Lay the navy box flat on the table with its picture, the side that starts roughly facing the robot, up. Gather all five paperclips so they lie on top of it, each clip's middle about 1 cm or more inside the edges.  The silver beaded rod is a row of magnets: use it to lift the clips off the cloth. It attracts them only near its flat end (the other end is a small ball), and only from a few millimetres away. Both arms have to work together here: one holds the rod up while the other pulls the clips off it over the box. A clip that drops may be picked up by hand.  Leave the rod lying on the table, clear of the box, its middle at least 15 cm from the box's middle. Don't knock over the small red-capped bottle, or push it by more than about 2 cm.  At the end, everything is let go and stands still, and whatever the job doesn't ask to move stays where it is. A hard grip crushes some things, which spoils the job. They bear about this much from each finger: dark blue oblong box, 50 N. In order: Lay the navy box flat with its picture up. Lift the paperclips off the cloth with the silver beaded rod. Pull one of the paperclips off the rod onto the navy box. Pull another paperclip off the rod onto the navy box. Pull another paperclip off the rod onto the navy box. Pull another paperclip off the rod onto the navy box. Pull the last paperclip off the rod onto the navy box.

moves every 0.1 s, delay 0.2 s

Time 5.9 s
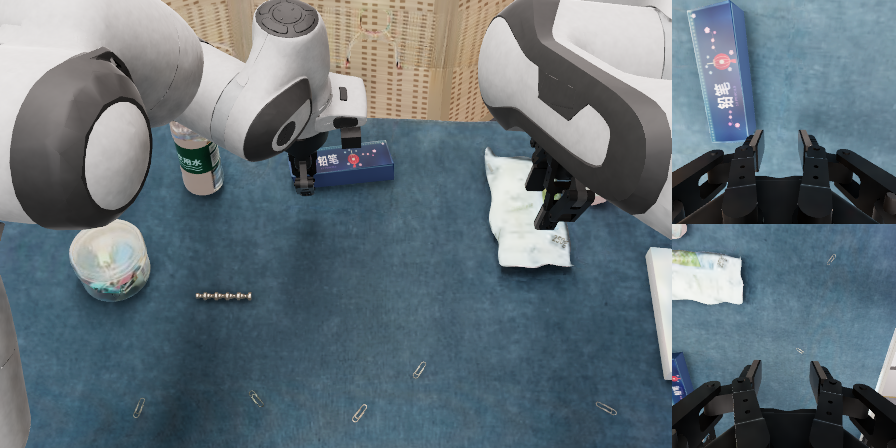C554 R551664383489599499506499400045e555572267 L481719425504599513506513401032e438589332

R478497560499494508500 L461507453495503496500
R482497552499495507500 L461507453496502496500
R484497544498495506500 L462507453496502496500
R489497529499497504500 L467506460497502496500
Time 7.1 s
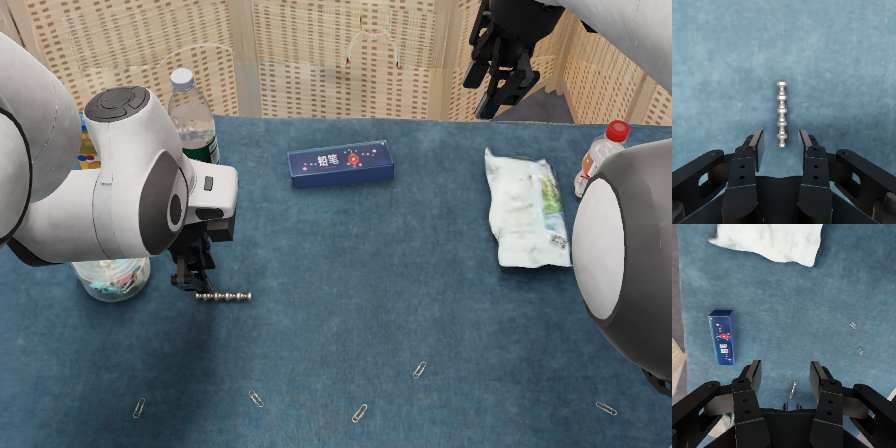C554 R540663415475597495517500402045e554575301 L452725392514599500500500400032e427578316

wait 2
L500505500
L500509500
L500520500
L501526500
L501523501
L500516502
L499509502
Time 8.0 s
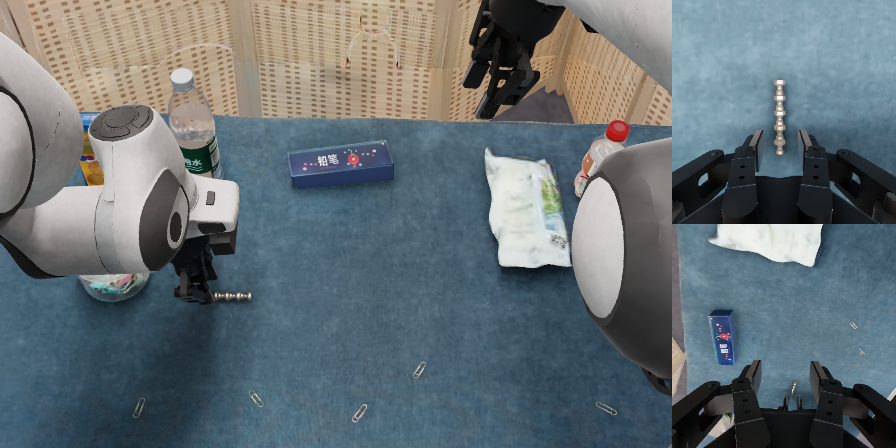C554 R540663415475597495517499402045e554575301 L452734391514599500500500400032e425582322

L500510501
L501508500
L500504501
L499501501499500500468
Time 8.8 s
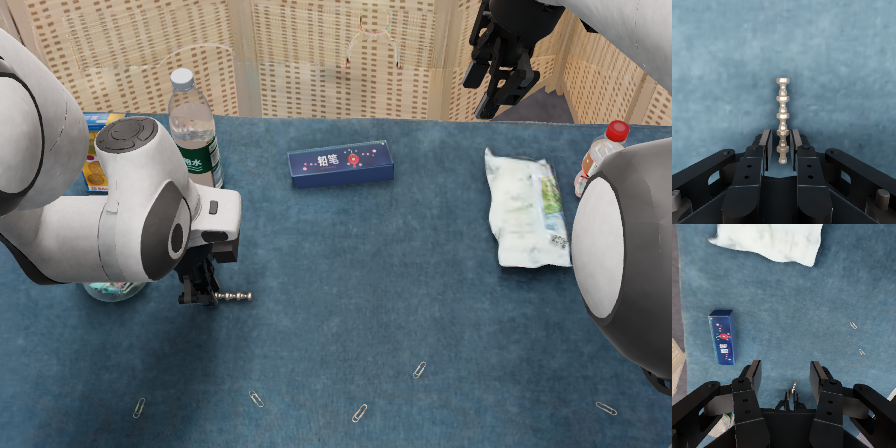C554 R540663415475597495517499402045e554575301 L452737392514599500500500400015e425585327

L500502498500500500489
L500502498499500500489
L500502498
L500502498
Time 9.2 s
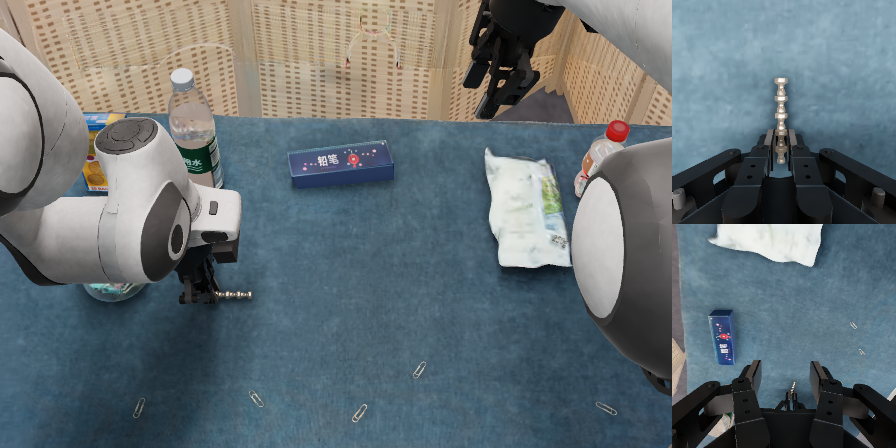C554 R540663415475597495517499402045e554575301 L452737392514599501500501400011e425584326

L500502498
L500502498
L500502498
L500502498
L500502498
L500502498
L500496498
L500489498
L495478494500501501490
L491470491
L478479475500504502490
L470492466500506503490
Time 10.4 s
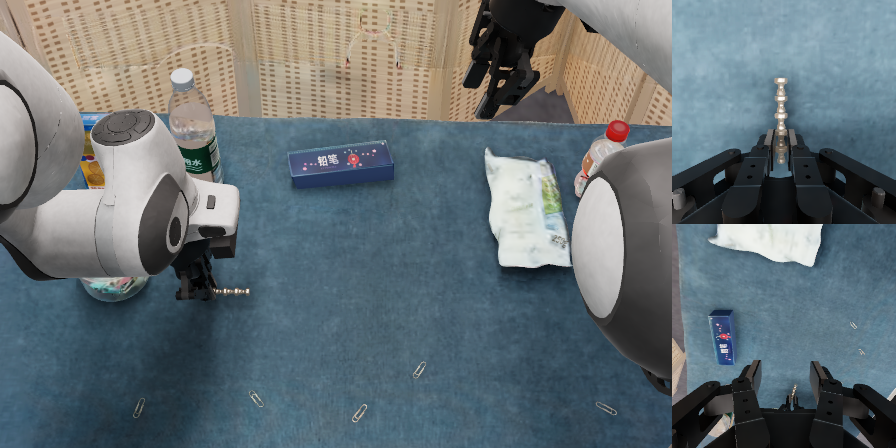C554 R540663415475597495518499402045e554575301 L450730390513599500499500400011e425581320

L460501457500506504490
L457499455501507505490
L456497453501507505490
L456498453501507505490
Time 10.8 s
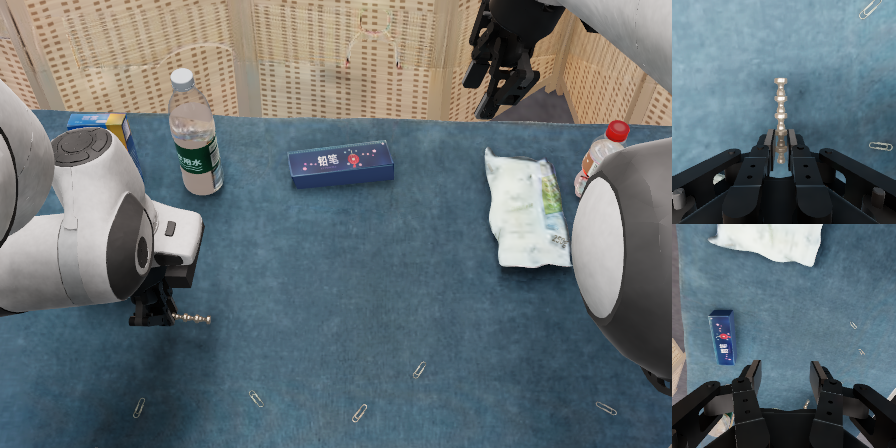C554 R540663415475597495517499402045e554575301 L435729374508600499490499401011e428575308

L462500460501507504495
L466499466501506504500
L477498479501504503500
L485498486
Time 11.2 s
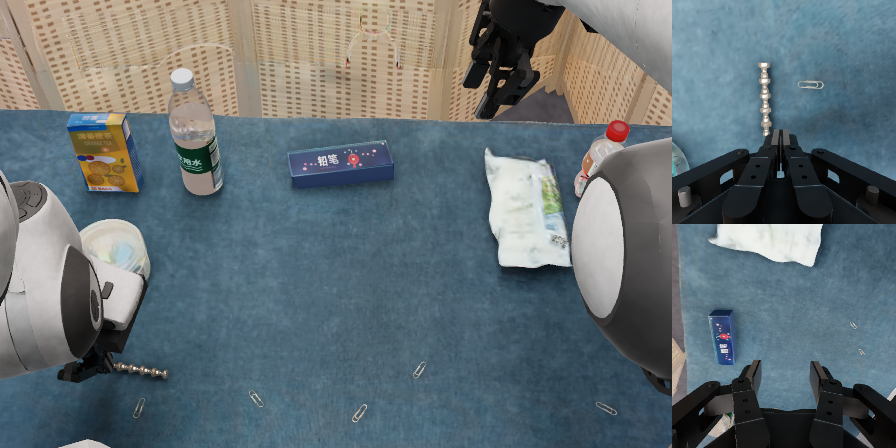C554 R540663415475597495517499402045e554575301 L420729358502600499481499402001e430572299

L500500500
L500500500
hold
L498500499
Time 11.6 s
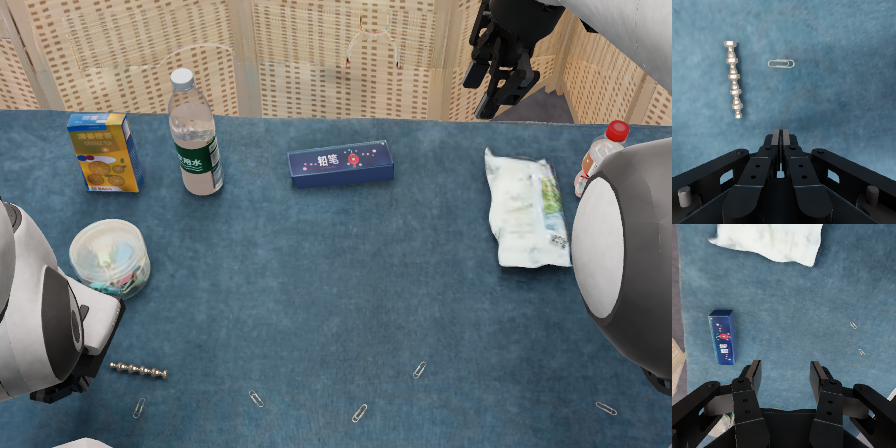C554 R540663415475597495517499402045e554575301 L416729354500600499479499402001e431572295

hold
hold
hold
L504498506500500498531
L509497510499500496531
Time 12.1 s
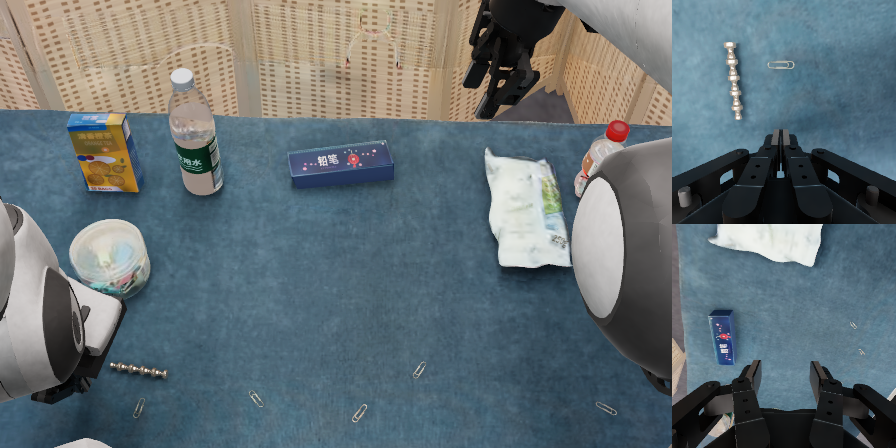C554 R540663415475597495517499402045e554575301 L415729353500600499479500402001e431572296

L519496521499500493527
L525495527499500490518
L522496524499500491509
L515497515499499494500
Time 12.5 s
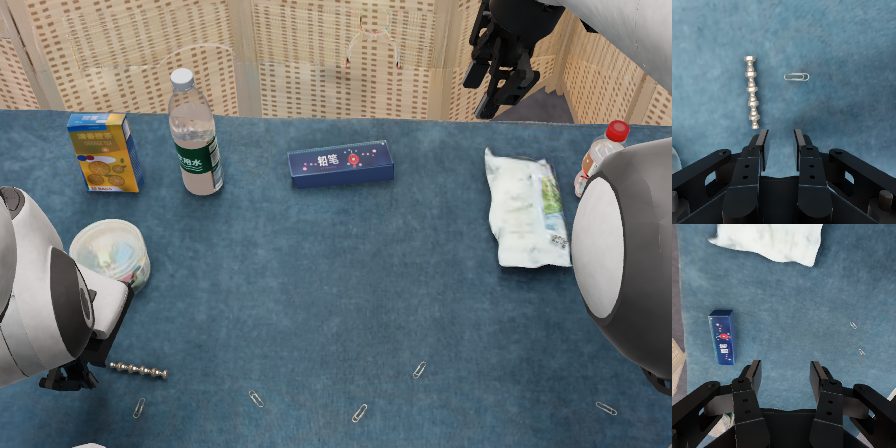C554 R540663415475597495517499402045e554575301 L422727360508600498479500402032e431572297

L505499506
L502500502
hold
hold
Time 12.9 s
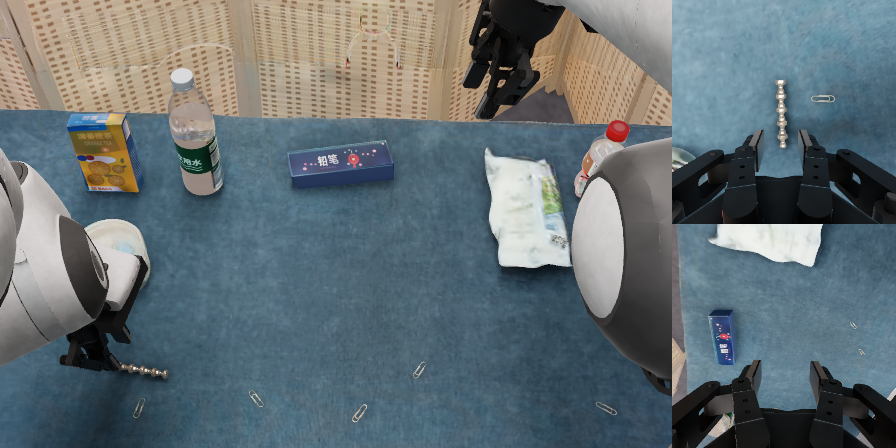C554 R540663415475597495517499402045e554575301 L425727364513599497479500402032e430573299

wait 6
L501507499
L501514499499498500500
L501521500
L501521501500498500500
L500517501
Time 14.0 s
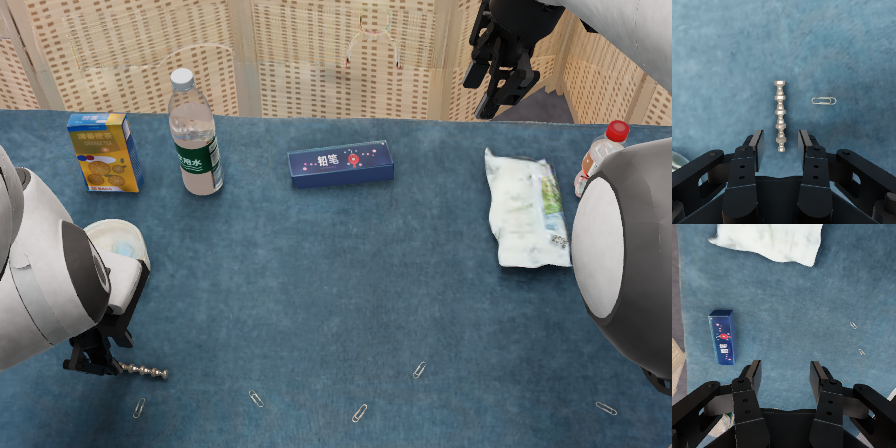C554 R540663415475597495517499402045e554575301 L426731363514599497481499402032e428574304

L500513500
L500506501
L500503501
L500500501501500500468
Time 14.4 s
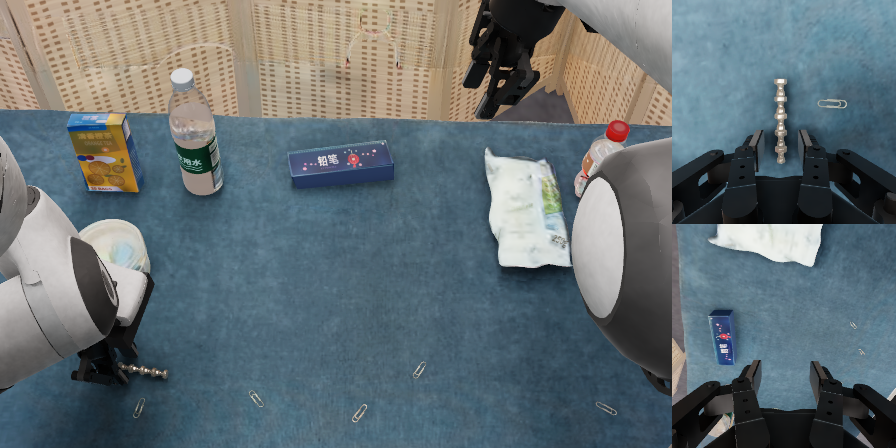C554 R540663415475597495517499402045e554575301 L426737363514599497483499402032e424577312

L500500500501500500468
L500501499500500500472
L500501498500500500481
L500501498499500500489
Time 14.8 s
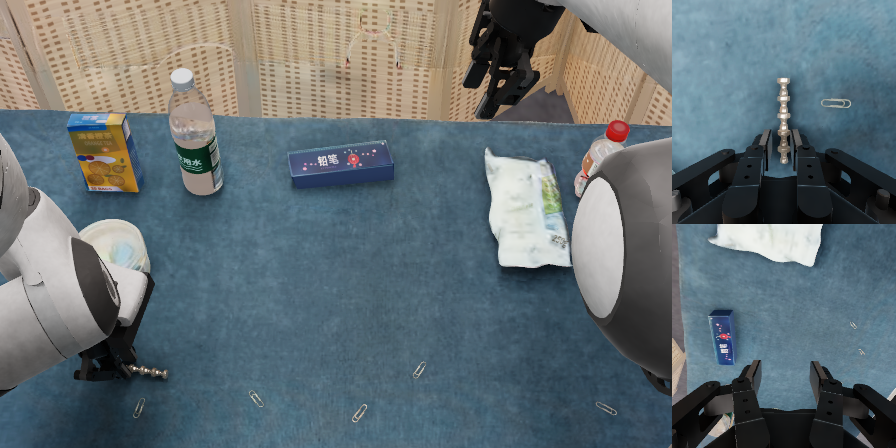C554 R540663415475597495517499402045e554575301 L426737364514599498483500402015e424577312

L500501498500500500489
L500501498500500500489
L500501498
L500501498
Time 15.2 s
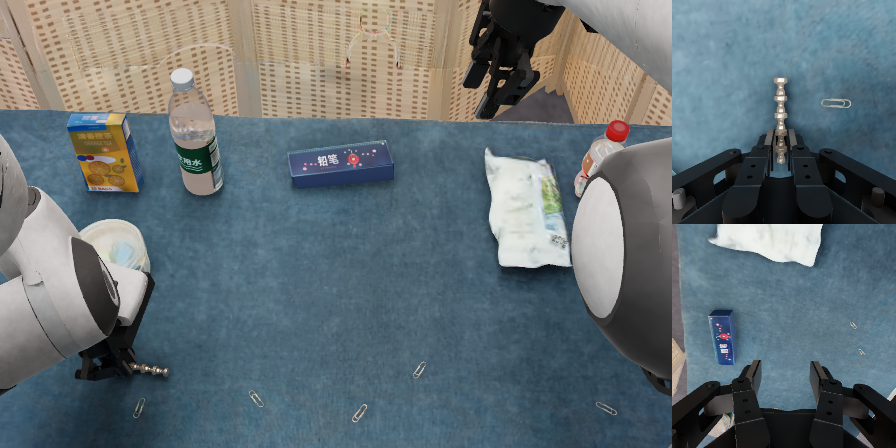C554 R540663415475597495517499402045e554575301 L426737364514599498483500402011e424577312

L500501498
L500501498
L500501498
L500501498
L500501498
L500501498
L500496498
L500490498
L498479497
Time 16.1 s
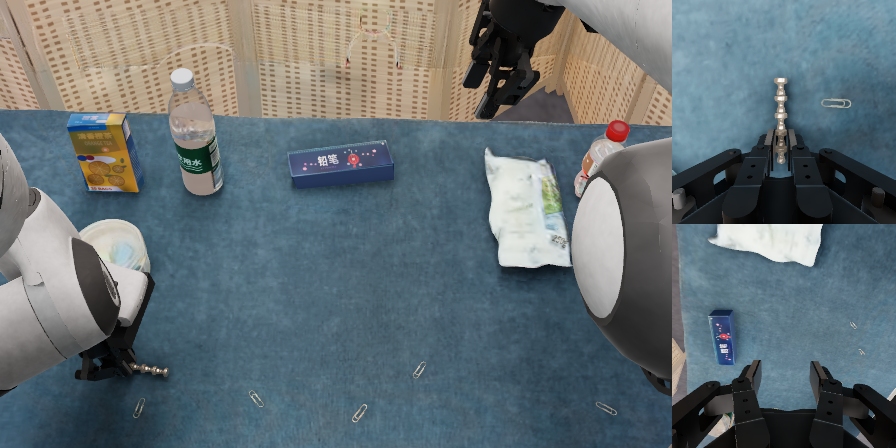C554 R540663415475597495517499402045e554575301 L426737364514599498483500402011e425576310

L497469499500500501490
L492478492500501503490
L487490488501502506490
L479502482502502508490
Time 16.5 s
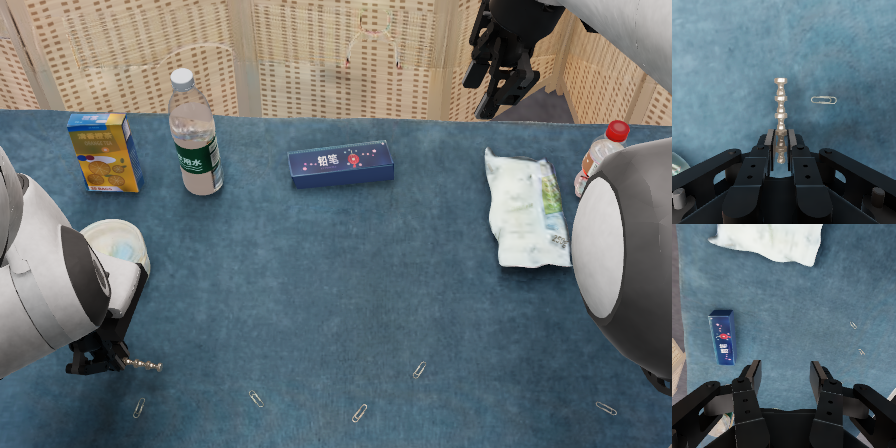C554 R540663415475597495517499402045e554575301 L424728362513599497482499402011e428573302

L475501480502503509490
L480498484502502507490
L486498490501501505490
L495498499
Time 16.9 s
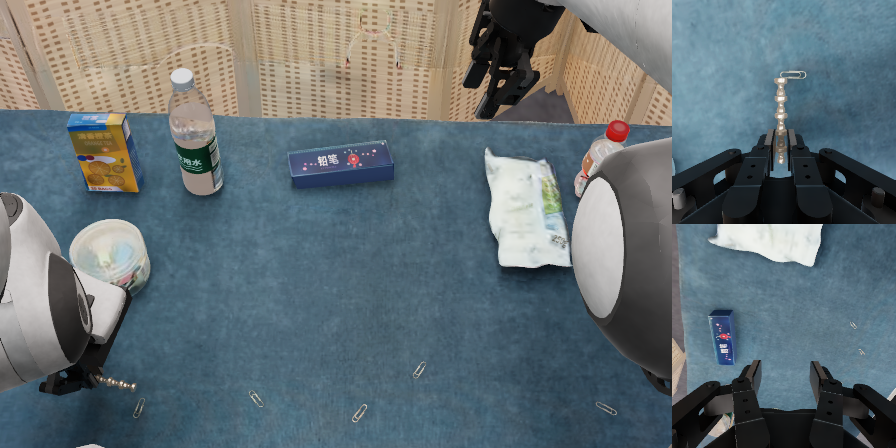C554 R540663415475597495517499402045e554575301 L417729355503600499479499402011e430572297

L498498501
L500498503
L500498502
L500498502
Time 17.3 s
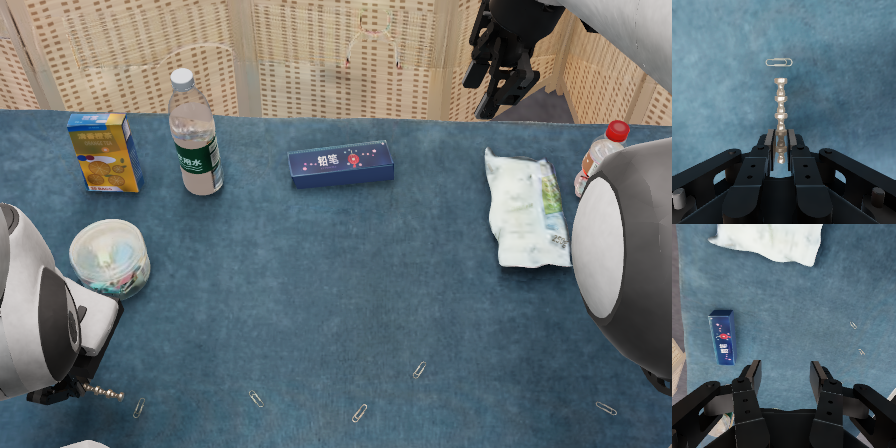C554 R540663415475597495517499402045e554575301 L414729353501600499478499402011e430572296

L500498502
L500498502
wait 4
L505502499
L509504498
L516508497
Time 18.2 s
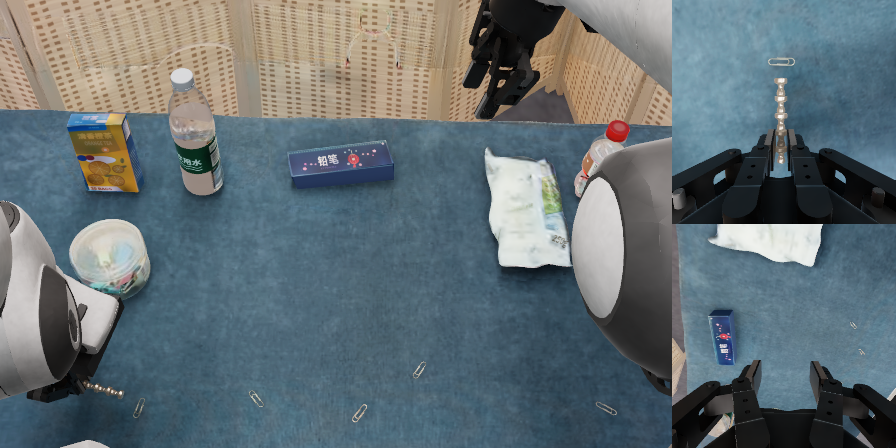C554 R540663415475597495517499402045e554575301 L414728354500600499478499402011e431572295

L518510496
L513511497
L506511499
L500510501
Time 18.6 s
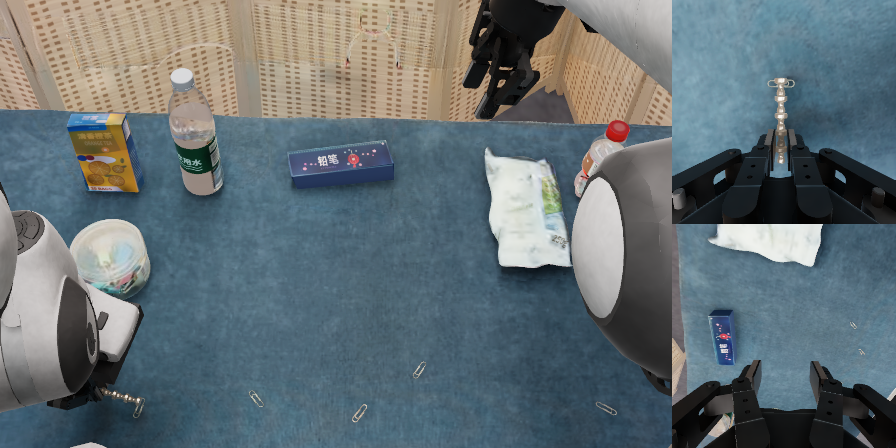C554 R540663415475597495517499402045e554575301 L420731352500600499478499402011e430572298

L500510501
L500506501
L499503501
L500500501
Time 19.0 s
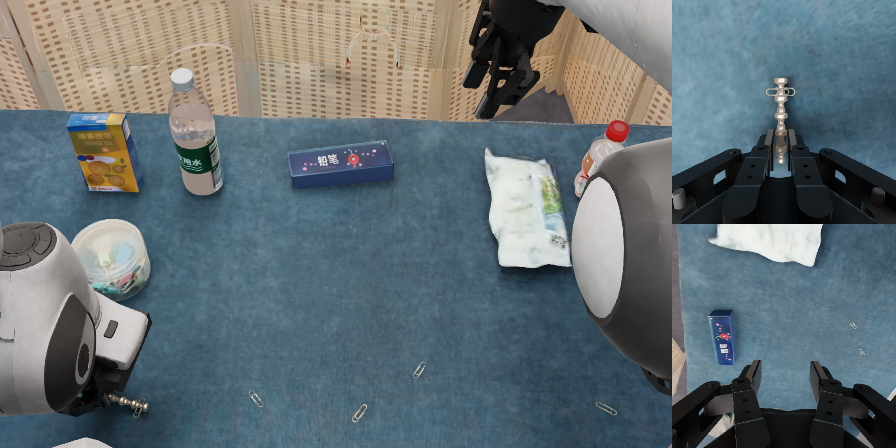C554 R540663415475597495517499402045e554575301 L421735352500600499478499402011e426574303

hold
hold
hold
hold
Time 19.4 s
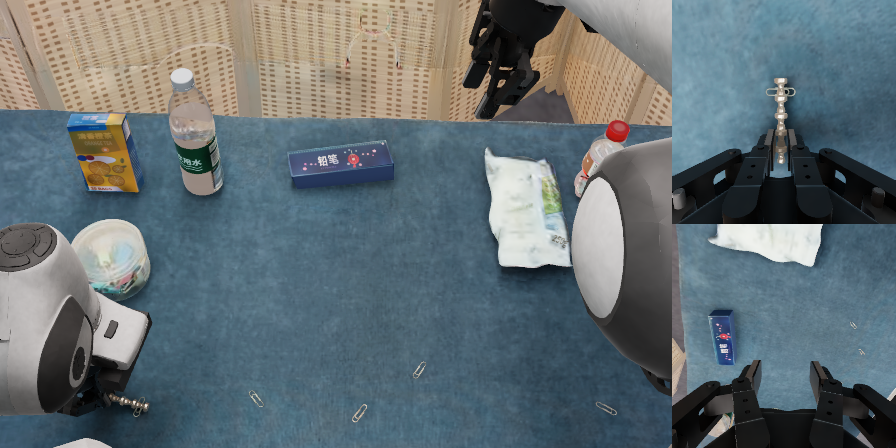C554 R540663415475597495517499402045e554575301 L421735352500600499478499402011e426574303

L500494499
L500488499
L506478501500497501490
L512473505500494501490
L526481510500486503490
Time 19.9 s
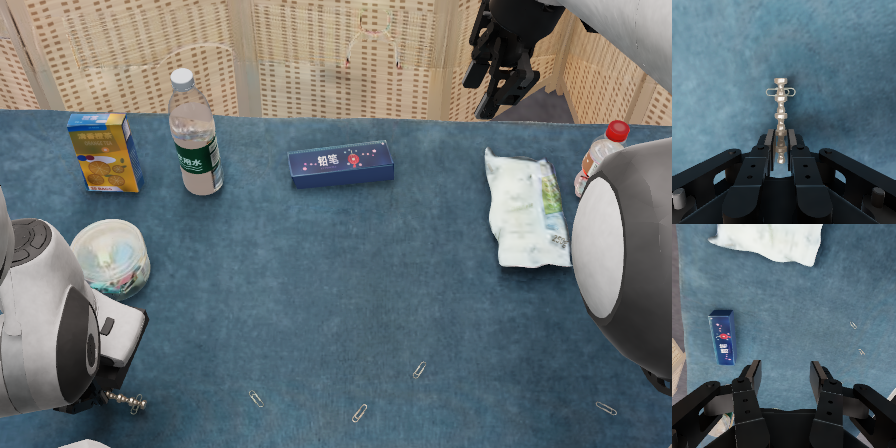C554 R540663415475597495517499402045e554575301 L422730352500600500480500402011e431572298

L536493512500479504490
L548502507499473506490
L550502501499467506490
L548501486498465507490
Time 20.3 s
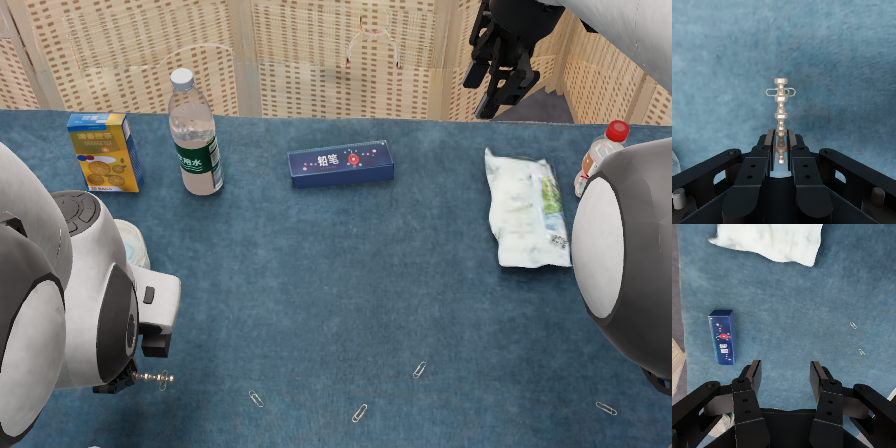C554 R540663415475597495517499402045e554575301 L433725355496600500503500400011e440571288

L549500476498465508490
L539500471497472506490
L528499474498480504490
L513500483499487502490
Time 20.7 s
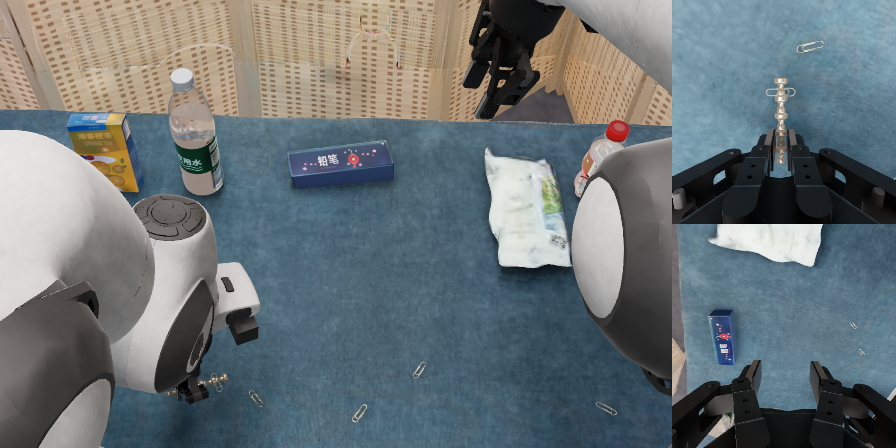C554 R540663415475597495517499402045e554575301 L453726347487599492551500414011e447572284

L508501488499492501490
L505500495500496501490
L502500499
hold
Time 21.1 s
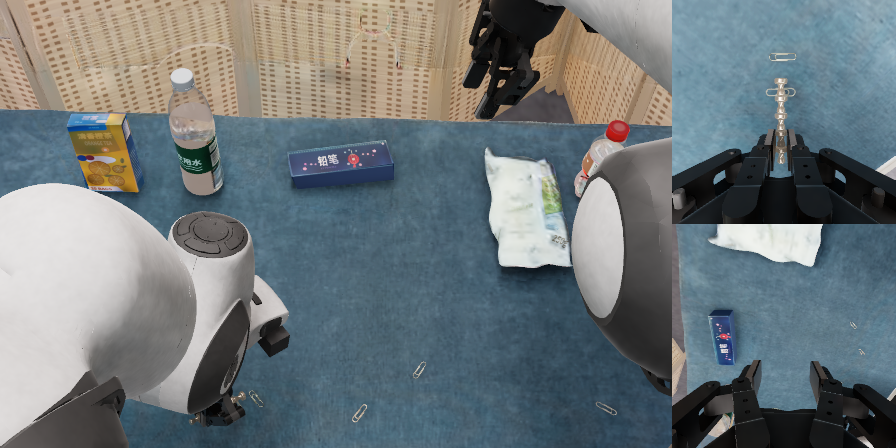C554 R540663415475597495517499402045e554575301 L457726342487599489562500422011e450573279

hold
hold
L503502503
L506503505
L513507510
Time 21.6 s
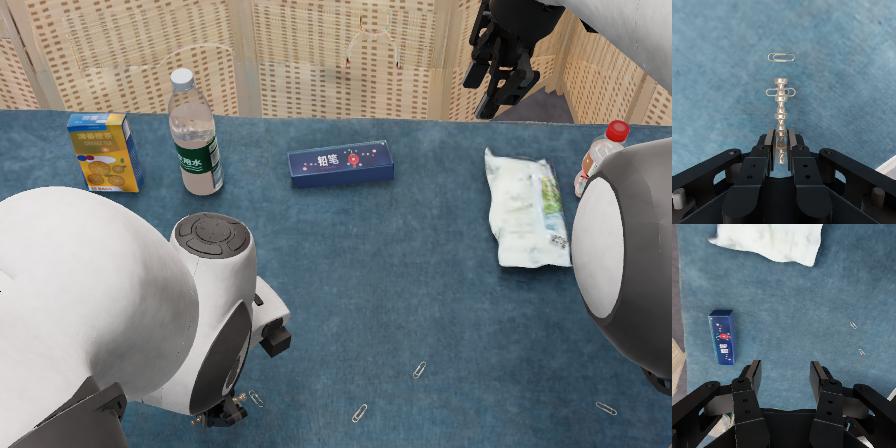C554 R540663415475597495517499402045e554575301 L457726342486598490562501422011e450573280

L515510512
L512511509
L505511504
L501510500
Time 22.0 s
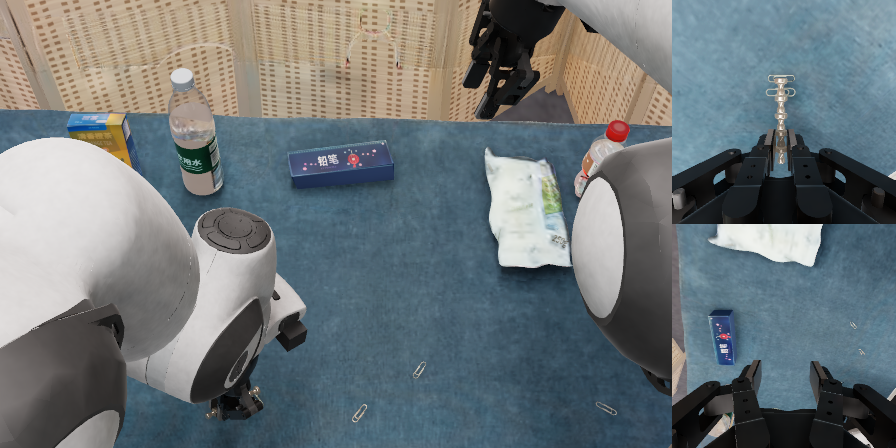C554 R540663415475597495517499402045e554575301 L461729345486598489562501422011e447573289

L502509500
L502505501
L501502501
hold
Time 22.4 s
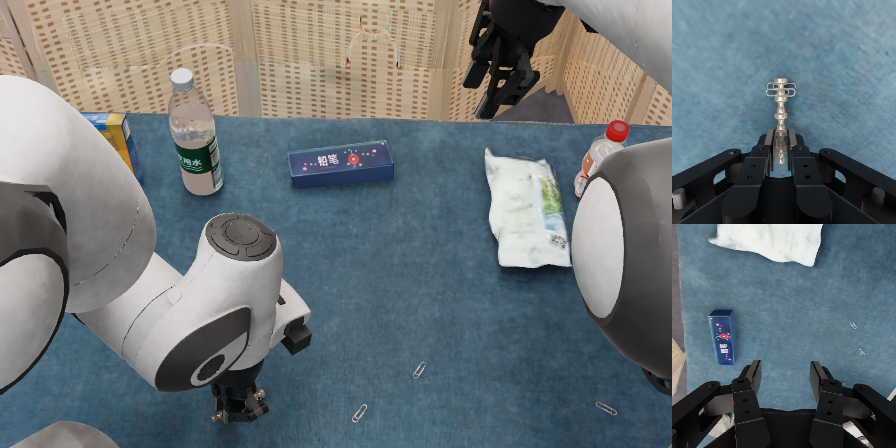C554 R540663415475597495517499402045e554575301 L462732346486598489562500422011e438573301

hold
hold
hold
hold
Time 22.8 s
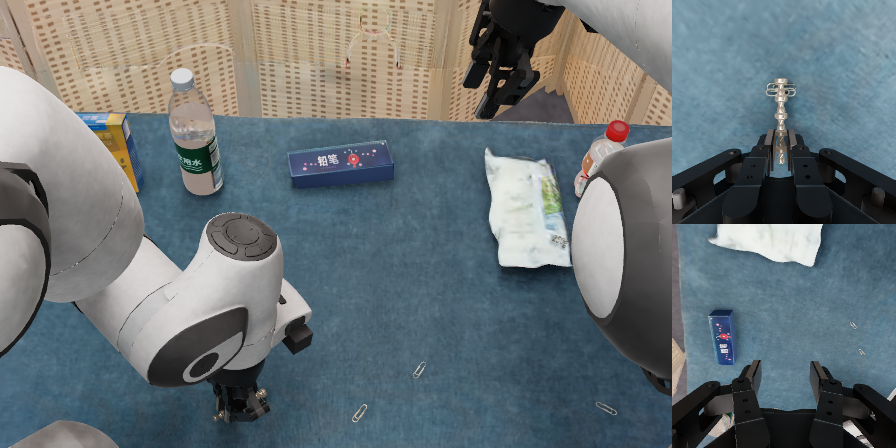C554 R540663415475597495517499402045e554575301 L462732346486598489563500422011e437574302

L501494500
L501487500
L512486499501499500490e547498453
L526487497501498499490e529500466
L547494495500496497490
L553499496500495497490
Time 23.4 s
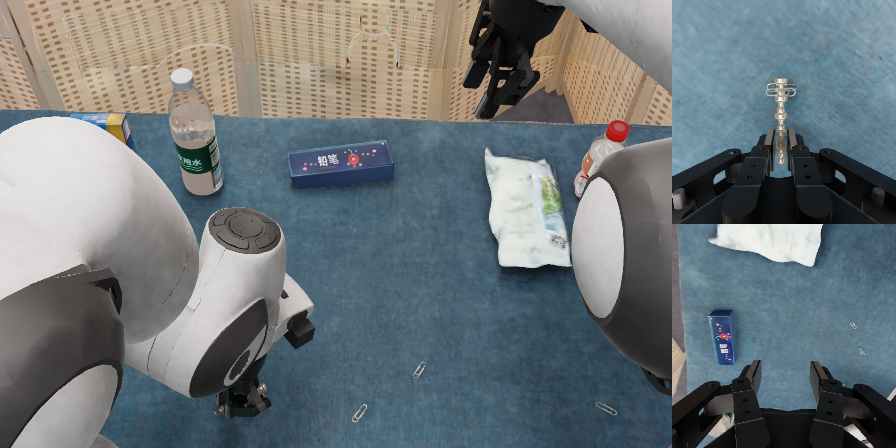C554 R540663415475597495517499402045e554575301 L465729346486599491563502422011e447573292

L564501495501495497490
L567501496502494497490e461511567
L568503494501493498490e483517561
L576503494502494499490e508520549
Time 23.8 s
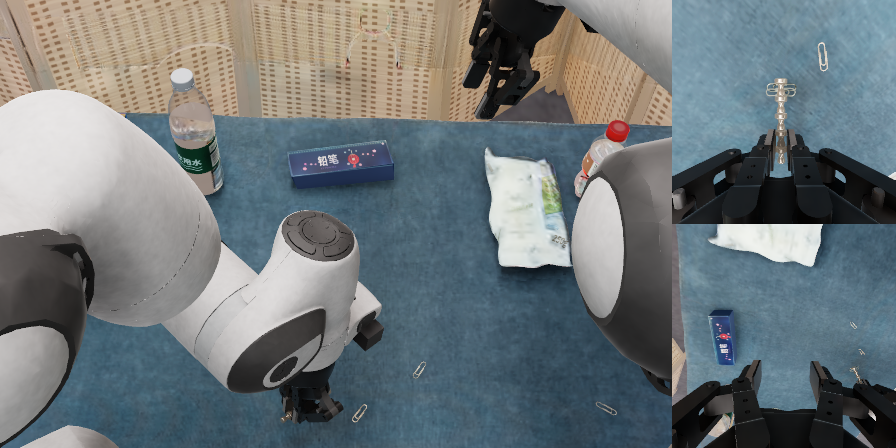C554 R540663415475597495517499402045e554575301 L487727344491599491568500426011e443574300

L574500496503494500490
L567501498503494499490
L563502498502495499490
L565503497502495499490
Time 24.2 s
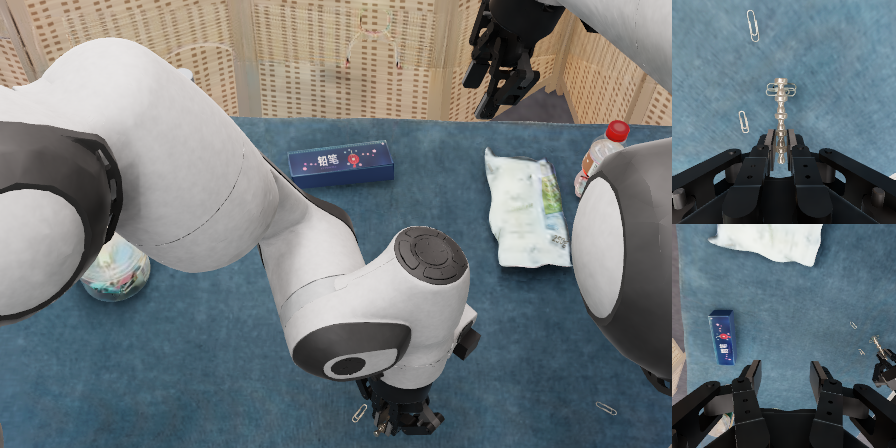C554 R540663415475597495517499402045e554575301 L516727340494600493574500432011e444581318

L567501497502494499490
L567501497502494498490
L565502497502495499490e540523505
L565502497502495499490e542524501
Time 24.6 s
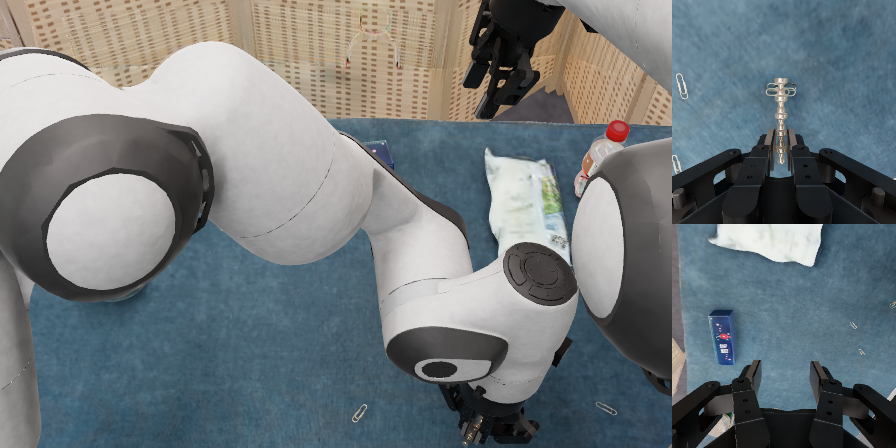C554 R540663415475597495517499402045e554575301 L543728337497600496579500438011e456589326

L560501496502495499490
L552501497502495499490
L533503502501497500490
L521502501
